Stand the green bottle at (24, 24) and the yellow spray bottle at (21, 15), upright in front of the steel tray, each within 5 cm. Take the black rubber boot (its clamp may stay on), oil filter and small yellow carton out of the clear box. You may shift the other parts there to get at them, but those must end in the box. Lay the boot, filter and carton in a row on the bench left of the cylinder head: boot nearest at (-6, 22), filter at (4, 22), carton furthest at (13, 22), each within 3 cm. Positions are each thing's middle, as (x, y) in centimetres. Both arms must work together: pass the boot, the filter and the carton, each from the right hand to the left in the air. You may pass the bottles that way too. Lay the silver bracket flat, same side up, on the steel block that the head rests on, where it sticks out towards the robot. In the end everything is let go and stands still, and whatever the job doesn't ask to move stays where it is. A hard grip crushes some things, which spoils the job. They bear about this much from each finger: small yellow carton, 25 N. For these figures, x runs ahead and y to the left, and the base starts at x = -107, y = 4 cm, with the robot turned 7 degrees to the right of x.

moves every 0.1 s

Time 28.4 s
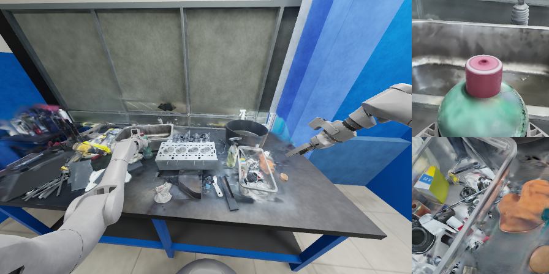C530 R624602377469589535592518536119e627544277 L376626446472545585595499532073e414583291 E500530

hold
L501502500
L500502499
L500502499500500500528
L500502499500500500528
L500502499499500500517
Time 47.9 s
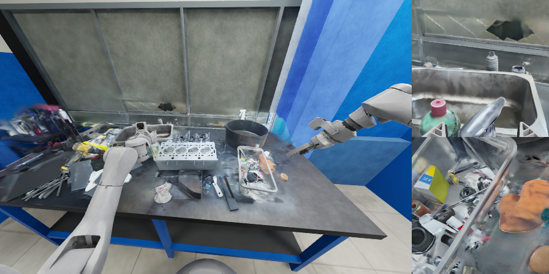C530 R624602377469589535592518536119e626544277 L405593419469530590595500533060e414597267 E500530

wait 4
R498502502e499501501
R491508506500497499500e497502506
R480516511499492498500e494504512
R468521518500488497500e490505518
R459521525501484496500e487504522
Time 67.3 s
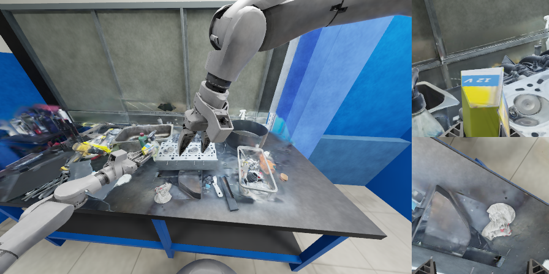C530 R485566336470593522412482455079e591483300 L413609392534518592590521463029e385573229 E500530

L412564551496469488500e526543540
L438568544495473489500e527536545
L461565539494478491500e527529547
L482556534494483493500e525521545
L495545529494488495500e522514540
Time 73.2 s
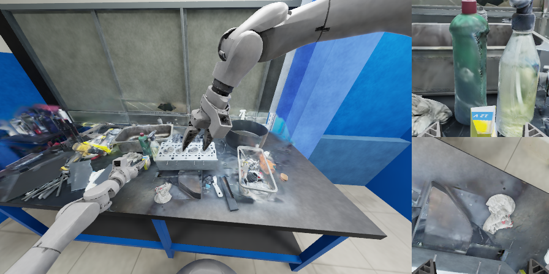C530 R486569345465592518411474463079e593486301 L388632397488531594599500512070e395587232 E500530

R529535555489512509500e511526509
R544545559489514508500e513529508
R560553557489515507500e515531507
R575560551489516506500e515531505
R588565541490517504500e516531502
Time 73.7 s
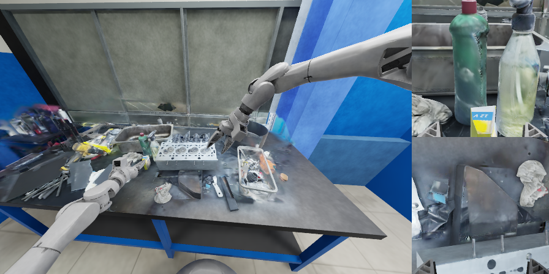C530 R511592374456589512410457493079e599500304 L388632397488531594599500512070e395587231 E500530

R598566529490517501500e516531500
R602563516490516499500e514529500
R602558504491514498500e513526498
R596550493492512497500e513523496
R585540486493511497500e511519495
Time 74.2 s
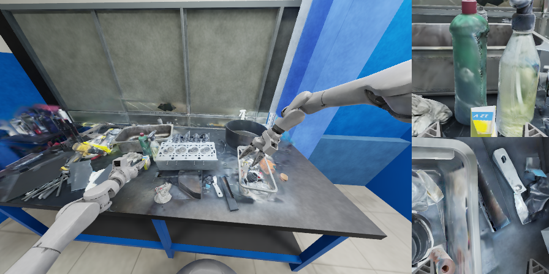C530 R565622382461591511412459525079e607513303 L388632397488531594599500512070e395587231 E500530

R571530484494509497500e509515495
R553521485495506497500e507512497
R532513488497504498500e504508498
R514508491e503503498
R505504495
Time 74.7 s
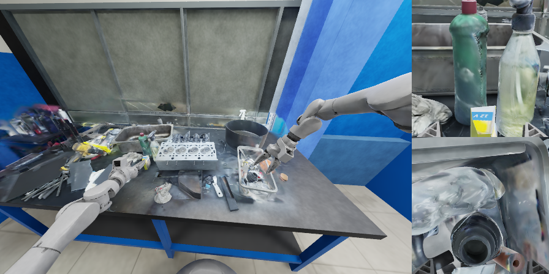C530 R583629378464593510414463535079e609517301 L388632397488531594599500512070e395587231 E500530

R503502499
R503502499
R503502499
R503501499
R503501499
R502502498
R501501498
hold
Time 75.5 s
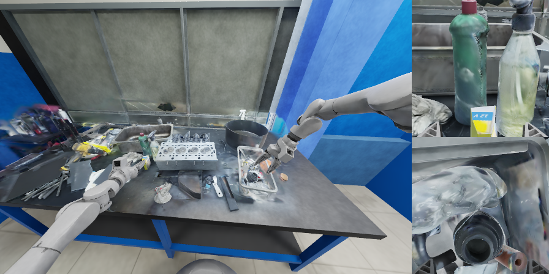C530 R584629378464593510414463535079e610517301 L388632397488531594599500512070e395587231 E500530

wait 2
R499506500499500500492
R497512500499500500492
R494513499499499501490
R492512501500499501494e501516501
R494513501e501517500
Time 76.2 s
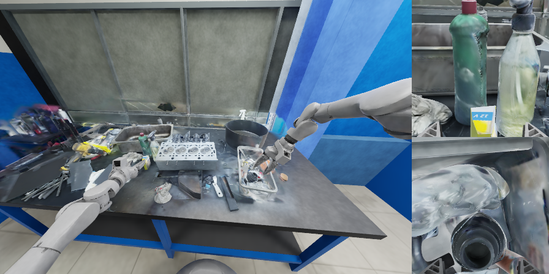C530 R582633378464593509413463534064e609521303 L388632397488531594599500512070e395587231 E500530

R499514498
R497514500
R494514502499501500500
R495510503
R493510503
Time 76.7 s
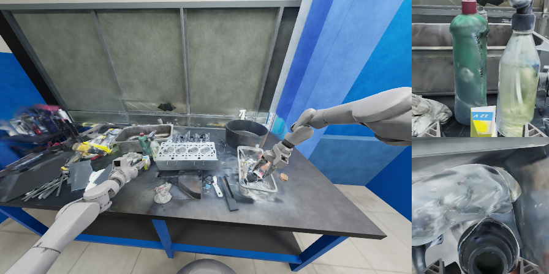C530 R582640377465594507413465535064e608526304 L388632397488531594599500512070e395587231 E500530

R491511503
R492507503
R491507504
R490509505
R491506504501500502492
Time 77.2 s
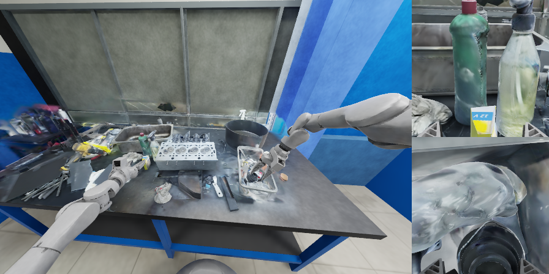C530 R581645377466594507413466535064e607529305 L388632397488531594599500512070e395587231 E500530

R494502503501500502492
R497500503500500501484
R498499503500500500484
R497500499500500500484
R497500499500500500484
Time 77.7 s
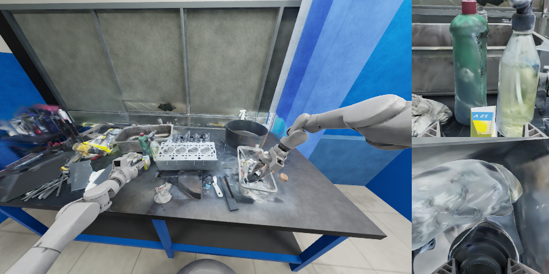C530 R579646378465593508413464535041e607530305 L388632397488531594599500512070e395587231 E500530

R498499500500500501484
R499499500500500501492
R499500500500500500492
R499500500500500500492
R499490500
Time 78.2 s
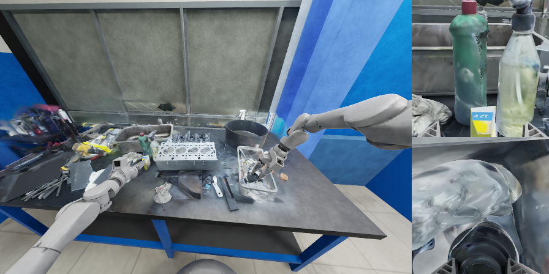C530 R579646378465593508413464535041e607529305 L388632397488531594599500512070e395587232 E500530

R499480500
R498471502
R498468502
R499459500
R499452499
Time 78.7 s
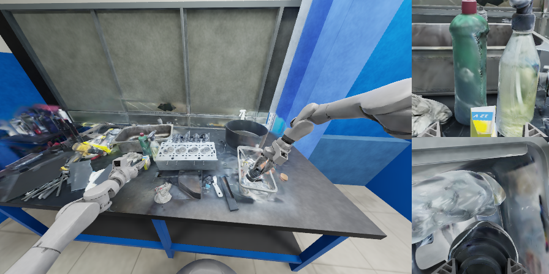C530 R579632377465594507413465535041e609520302 L388632396488531594599500512070e395587231 E500530

R498446500e508477489
R498446499e507479489
R497445498
R497446498
R498465500
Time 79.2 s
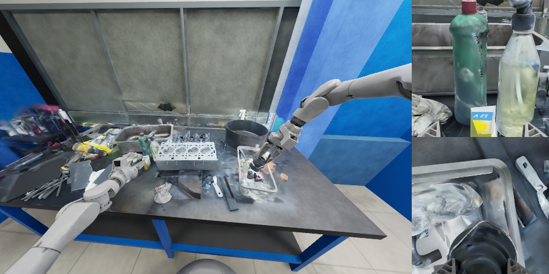C530 R580610375465593507413465536041e611510298 L388632396488531594599500512070e395587231 E500530

R498485502
R499496501
R499497501
R499497501
R499497501
R499498501
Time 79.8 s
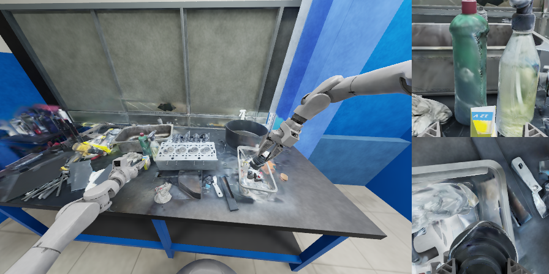C530 R579606376465593508413464535041e611508298 L388632396488531594599500512070e395587231 E500530

hold
hold
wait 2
R492498504501499500490e497499503
R470494514503495498490e489494509
R440489526507489495490e478488516
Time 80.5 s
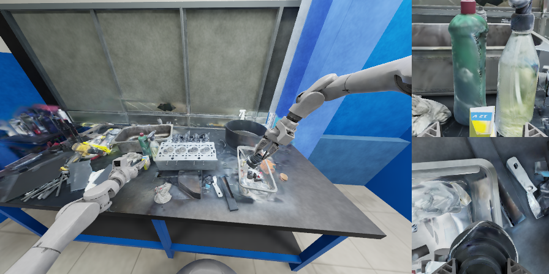C530 R571604379466594509411465529041e607506300 L388632397488531594599500512070e395587231 E500530

R410484530510484494490e467483521
R388481523512481492490e458479522
R374480510513479491490e452477521
R365481492514478492490e447478518
R369485473513478493490e446480513
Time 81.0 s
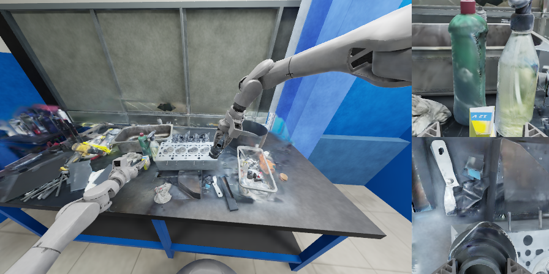C530 R517595386472595517404473494041e589498309 L388632396488531594599500512070e395587231 E500530

R383489459512479493490e448482509
R405493454511483494490e454486505
R430496458508487496490e464490501
R460498474505492497490e478494500
R484499491503497498490e490498500
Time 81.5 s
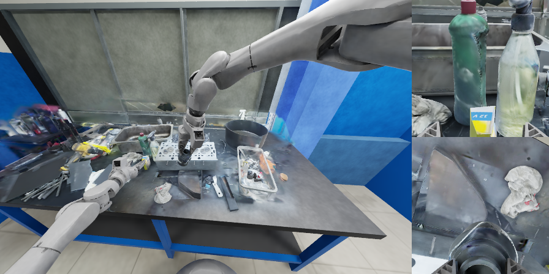C530 R474591366475594524408484465041e568491312 L388632397488531594599500512070e395587231 E500530

R496499499
R498499501
R498498502
R498498502
R498498502
R499499502
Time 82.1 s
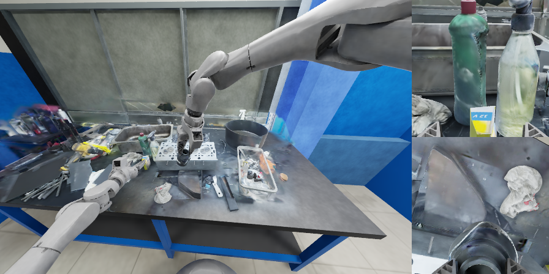C530 R473591365475594525408485465041e568491312 L388632397488531594599500512070e395587231 E500530

hold
hold
L500496498501501501500e498498497
L500486492502505503500e492489489
L506471485503511506500e484477480
L520461478504518509500e478464474
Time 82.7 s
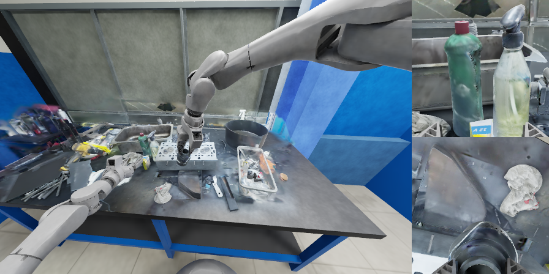C530 R473591366475594525408485465041e568491312 L389623393496527596600506502070e391580227 E500530

L542456471504525512500e474453473
L566458465503531513500e474445478
L591464458501536512500e476441486
L607474450499538511500e480443495
L611485442497538509500e484448503
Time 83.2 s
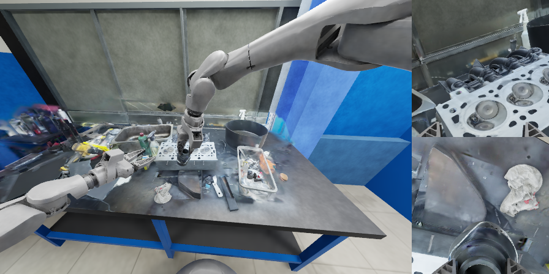C530 R473591366475594525408485465041e568491312 L428601374545526586582526449070e379555219 E500530

L603493438496535507500e488456508
L581499445496528504500e492468510
L551502462497518502500e496481508
L521502483499508501500e498492504
L506501495
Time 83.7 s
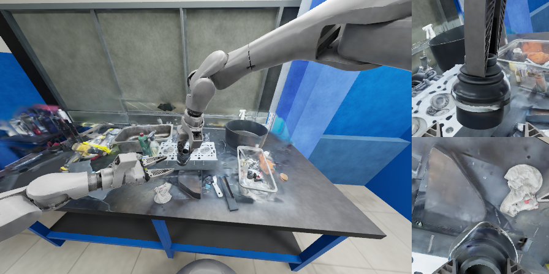C530 R473591366475594525408485465041e568491312 L456599355569531565559528424070e376542222 E500530

hold
hold
hold
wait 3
R496498495500500500504 L499501500499500500540
R493496491 L500501500499500500540
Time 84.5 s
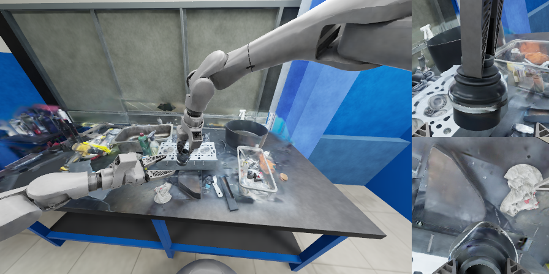C530 R472591365475593526408485465041e567491312 L456599355570532564558528423097e376542222 E500530

R492495489 L499500500500499500524
R491494490 L499500500500499500507
R490494489
R491495490
R492495489
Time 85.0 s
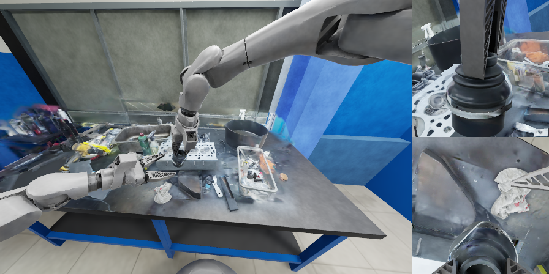C530 R468589361475593526408485465041e565489311 L456599355569532565558528424112e376542222 E500530

R491495488
R492496491
R492496492 L500500500500500500494
R491495490 L500500500500500500494
R489494489 L500500500500500500493
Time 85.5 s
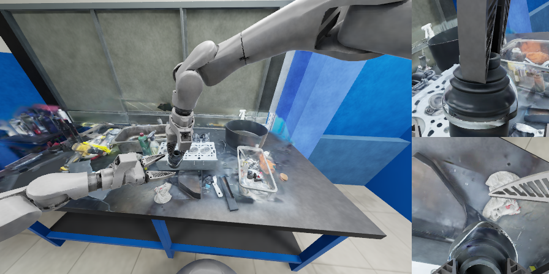C530 R465587357475593526408485465041e563488310 L456599355569532565558528424105e376542222 E500530

R489495488
R489495488 L500500500500500500495
R490495488
R490495489 L500500500500500500494
R490495489
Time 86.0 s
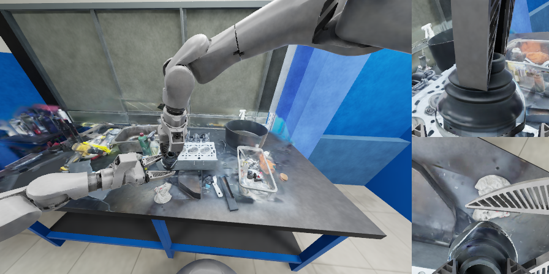C530 R459585352475593526408485465040e559486309 L456599355569532565558528424095e376542222 E500530

R494496493
R497498497 L500500500500500500488
R499499498 L500500500500500500494
R499499498 L500500500500500500488
R499499498 L500500500500500500488
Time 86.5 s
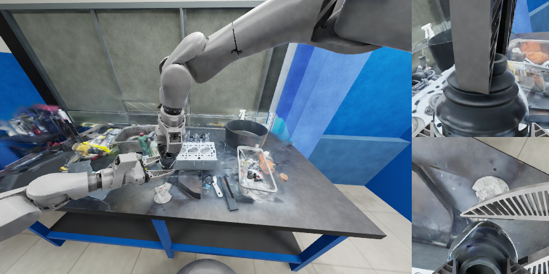C530 R458584351475593525408485464040e558485309 L456599355569532565558528424076e376542222 E500530

R499498498 L500500500500500500488
L500500500500500500488
R499488499 L500489500500500500488
R499478499 L500478500500500500488
R500473499 L501474499500500499494
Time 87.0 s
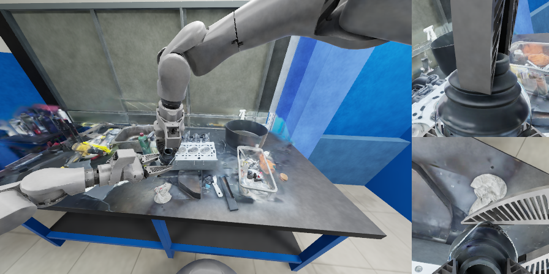C530 R458578351475593526407485465040e558484308 L455593355569532565558529424067e376541220 E500530

R501473499 L502474498500500499494
R501484499 L502485499499501499494
R501494499 L502496499499501499504
hold
hold
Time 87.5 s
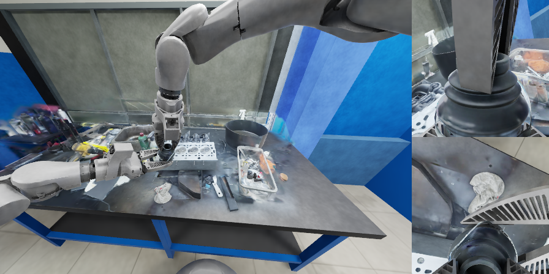C530 R458573351475593526408485465040e558482307 L456588355569532565559528424067e376540219 E500530

hold
R500499499500499501535
R500499499500499501535
R501500499500500500521
hold
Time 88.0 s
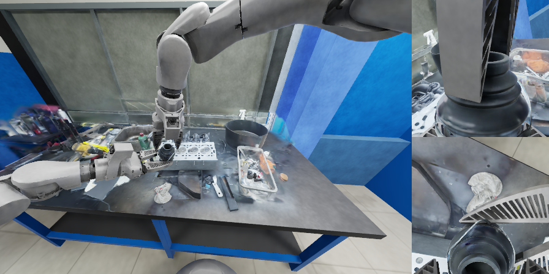C530 R458572350474593525408484465074e559481306 L456588355570532564558527423067e376540219 E500530

hold
hold
R504486496
R507471493
R507469493
R506474496
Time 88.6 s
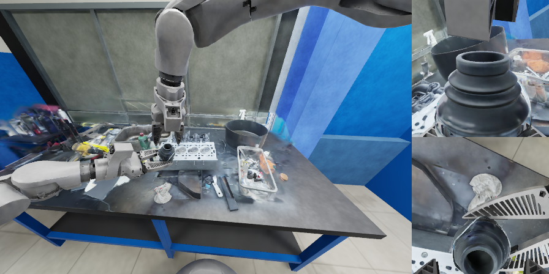C530 R460564348475593525408485465074e561478304 L456588355570532564558527423067e376540219 E500530

R505477496500500500494
R505477495500500500494
R503486497500500501488
R501494500500500501488
R500499499499500500489
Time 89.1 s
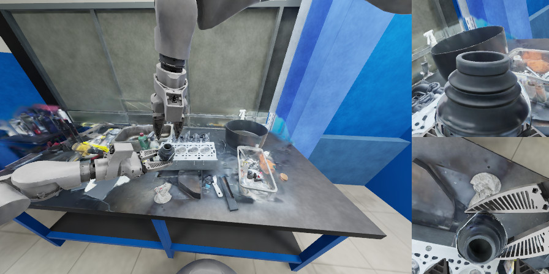C530 R462557347475593526408485464055e563476302 L456588355570532564558527423067e376540219 E500530

hold
hold
hold
hold
hold
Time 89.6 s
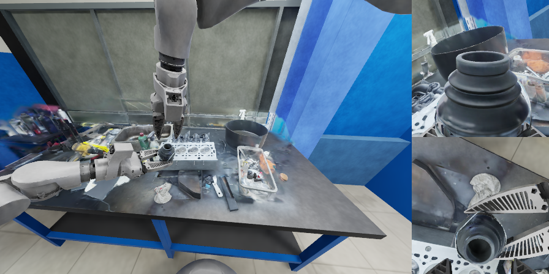C530 R462557347475593525408485464052e562476302 L456588355570532564558527423067e377541218 E500530

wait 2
L489502505501497500500e501504497
L460508519502489498500e504513491
L421518533503478496500e508527484
L390532537504470495500e513540480
L376548531504466493500e519552481
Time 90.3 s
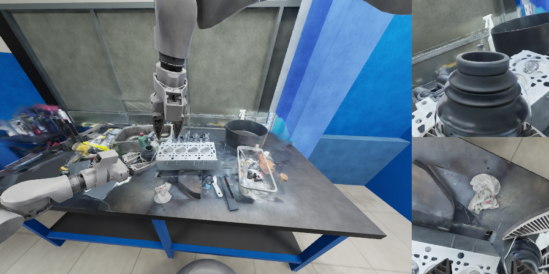C530 R462557347475593525408485465052e562476302 L423601367548526584581524446067e381553214 E500530

L379566519503465491500e526560486
L400583507501466489500e532565494
L432593499499471488500e537564502
L467591497498477488500e538559509
L495580500498483490500e536549514
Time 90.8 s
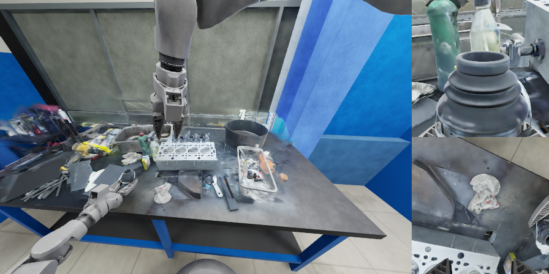C530 R462557347475593525408485465052e562476302 L389647368507525597599506491067e396581212 E500530

L511560503499488492500e530537515
L512534505500493495500e520522511
L505511504500497498500e509509505
hold
hold
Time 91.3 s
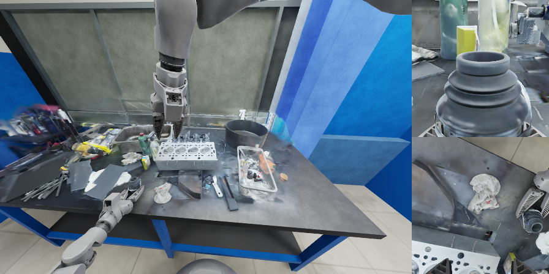C530 R462557347475593525408485465052e562476302 L393660369500526596600499500067e403590216 E500530

hold
hold
hold
L499500500
L499502500
L499503500
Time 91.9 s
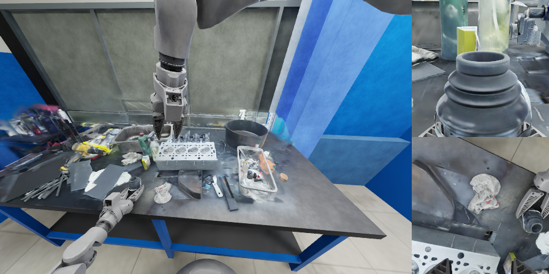C530 R462557347475593525408485465052e562476302 L392660369500526596600500500067e403591216 E500530

L500503499
L501503499
L501503499
L502504499
L503504500
